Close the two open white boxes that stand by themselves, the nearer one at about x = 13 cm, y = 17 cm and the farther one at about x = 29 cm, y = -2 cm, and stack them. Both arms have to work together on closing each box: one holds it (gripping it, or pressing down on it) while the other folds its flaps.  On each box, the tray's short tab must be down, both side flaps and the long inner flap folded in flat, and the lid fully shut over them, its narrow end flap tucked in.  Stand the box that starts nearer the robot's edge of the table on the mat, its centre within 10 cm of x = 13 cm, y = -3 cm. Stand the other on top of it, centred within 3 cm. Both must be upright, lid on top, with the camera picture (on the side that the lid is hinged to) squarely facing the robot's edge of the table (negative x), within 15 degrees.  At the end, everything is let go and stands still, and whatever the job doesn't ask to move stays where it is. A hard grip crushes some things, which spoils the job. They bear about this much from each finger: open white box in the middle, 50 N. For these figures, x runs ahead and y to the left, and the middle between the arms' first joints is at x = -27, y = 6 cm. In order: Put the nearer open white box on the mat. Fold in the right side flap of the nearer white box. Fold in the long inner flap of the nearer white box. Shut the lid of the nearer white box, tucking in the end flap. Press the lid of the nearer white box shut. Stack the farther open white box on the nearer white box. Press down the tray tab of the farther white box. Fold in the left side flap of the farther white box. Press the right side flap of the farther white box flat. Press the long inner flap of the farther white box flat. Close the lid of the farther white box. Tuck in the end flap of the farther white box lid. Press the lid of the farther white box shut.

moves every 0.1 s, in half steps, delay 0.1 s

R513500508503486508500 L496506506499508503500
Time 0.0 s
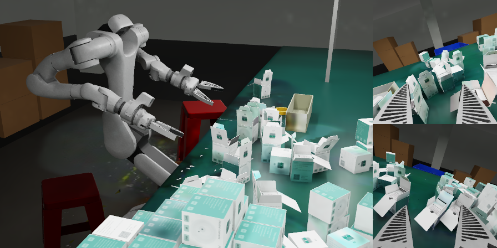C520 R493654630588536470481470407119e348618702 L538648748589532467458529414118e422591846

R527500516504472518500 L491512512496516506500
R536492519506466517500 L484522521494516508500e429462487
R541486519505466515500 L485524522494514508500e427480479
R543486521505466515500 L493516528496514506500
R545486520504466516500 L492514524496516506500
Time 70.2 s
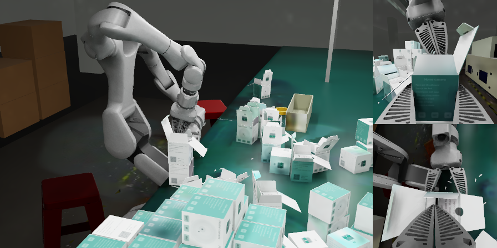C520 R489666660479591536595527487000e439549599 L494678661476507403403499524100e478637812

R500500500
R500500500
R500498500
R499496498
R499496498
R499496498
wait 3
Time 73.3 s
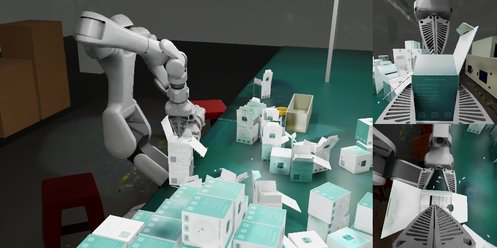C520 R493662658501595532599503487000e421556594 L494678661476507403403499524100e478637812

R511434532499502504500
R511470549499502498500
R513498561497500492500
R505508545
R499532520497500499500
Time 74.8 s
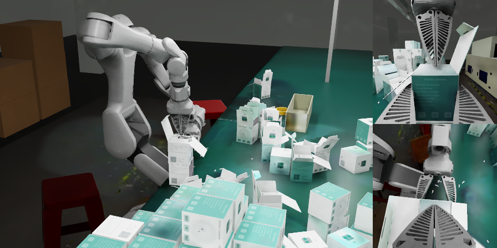C520 R494664664503595530599501487000e426558594 L494678661476507403403499524100e478637812

R500504494
R501504496
R502508495
R501510496
R499506498
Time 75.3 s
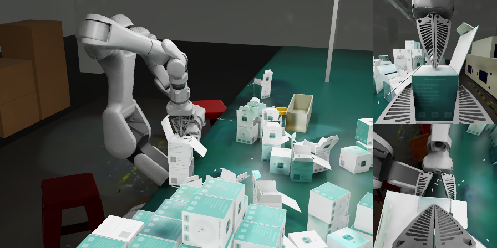C520 R494666662504595530599500487000e424559594 L494678661476507403403499524100e478637812

hold
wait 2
R507476485516500496500
R512448468532502495500
R529450451537508491500
R537470438532514489500
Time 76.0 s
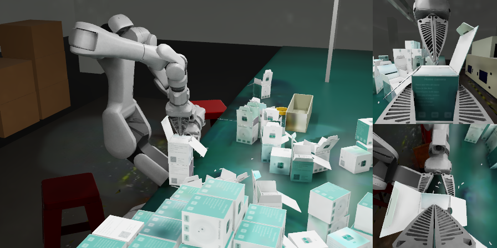C520 R495661658504590543599501487000e415566593 L494678661476507403403499524100e478637812

R529486449523512492500
R527494450521512494500e478518504
R526504442523514494500e486512503
R532496440521514493500
R530514449521512493500
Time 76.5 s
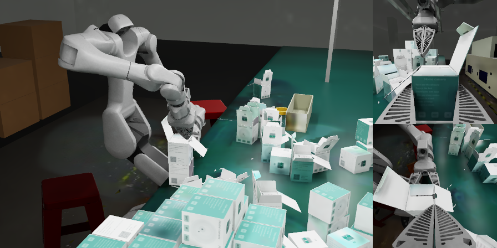C520 R501660643516579560597499476000e405576593 L494678661476507403403499524100e478637812

R524542455521512494500
R516550462518510498500
R508560482513508500500
R507572495508506499500
R504572501508504499500
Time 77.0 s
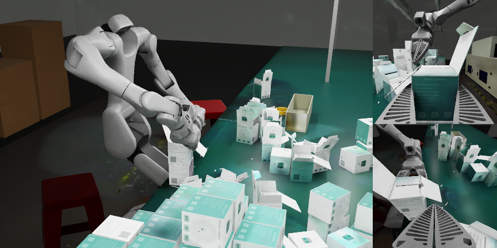C520 R507670634525568569595499467000e409579593 L494678661476507403403499524100e478637812

R507568514508504499500
R510570528506504500500
R506546523
R505518538
R516500556
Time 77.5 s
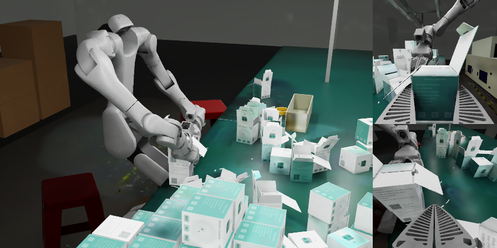C520 R509684638527565571594499465000e416583592 L494678661476507403403499524100e478637812

R522484549
R529468534
R533444514
R533424499
R520410495
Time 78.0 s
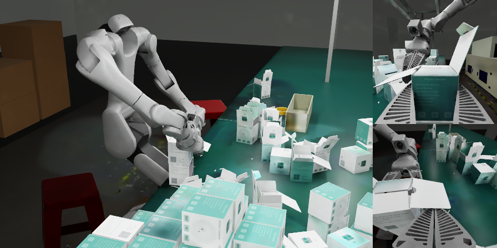C520 R513677647526565571594500465000e416580592 L494678661476507403403499524100e478637812

R506404500
R481410507498496501500
R463418509494492500500
R452440513489486500500
R448456516487482500500
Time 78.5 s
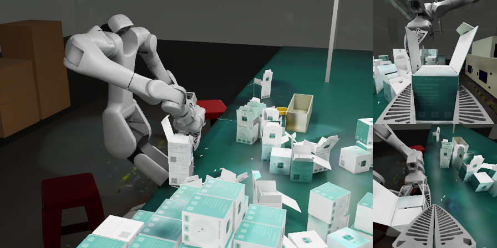C520 R508658649522567571595500470000e408576593 L494678661476507403403499524100e478637812

R460472512492486501500
R459494515488486502500
R445518518482482502500
R463510515488488502500
R481522511488496502500e496488499
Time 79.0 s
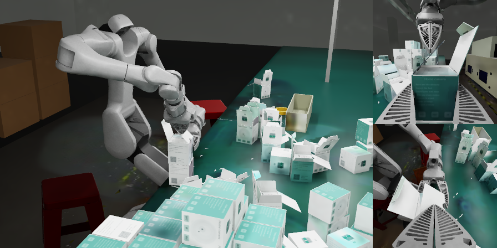C520 R495657653510576565599500485000e402577594 L494678661476507403403499524100e478637812

R476546511482498502500e497484499
R485536505483498500500
R498518501487500500500
R501514497492500501500
R499516498
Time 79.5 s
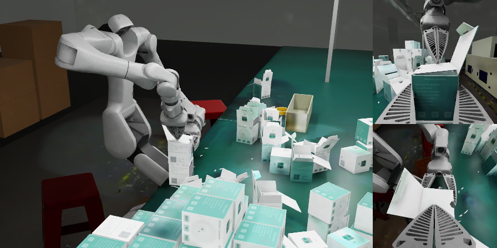C520 R491664655508582556599499487000e402574594 L494678661476507403403499524100e478637812

R500482483491500503500
R500446470482500504500
R495436451472502506500
R488444436465500510500
R468456441464500511500
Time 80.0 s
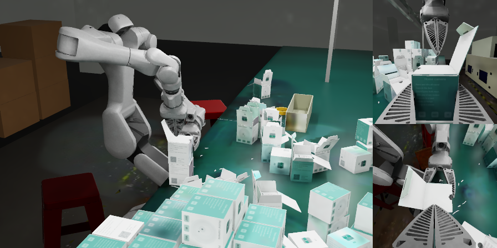C520 R489657647504590543599502487000e403567594 L494678661476507403403499524100e478637812

R450464454466500512500
R469474473479500506500
R464484494486500503500
R440490511489500504500e472464510
R441486515488500502500e472468510
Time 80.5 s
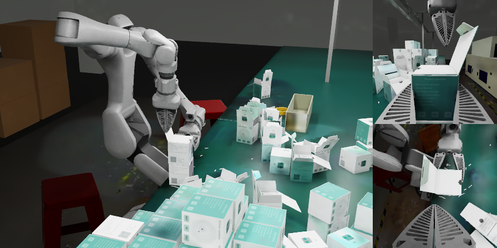C520 R477652641496597524599508487000e403556595 L494678661476507403403499524100e478637812

R448482516485500501500
R441486525486500503500e487476507
R447490523491500503500e491460510
R479494537494500502500
R506496559e567472497
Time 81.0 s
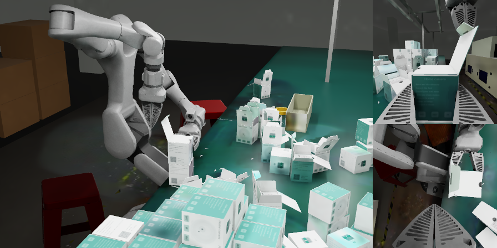C520 R465649648494599515599508488000e400551597 L494678661476507403403499524100e478637812

R495510544e555478499
R497516539500502506500
R520504555500502500500
R506510534
R522510503504502499500
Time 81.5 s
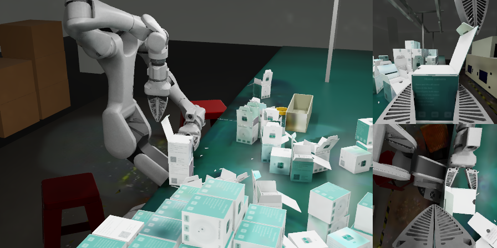C520 R470648661496599515599506488000e414545597 L494678661476507403403499524100e478637812

R554500491507502491500
R556496495507500491500
R554506498511500494500e504536488
R563518499515502495500e505548485
R549520501516502496500
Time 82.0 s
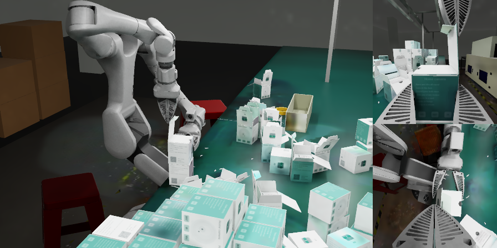C520 R483649659502598521599501487000e416549596 L494678661476507403403499524100e478637812

R551520501512500498500
R559522498510500499500
R552520496508500499500
R554512496
R566504495
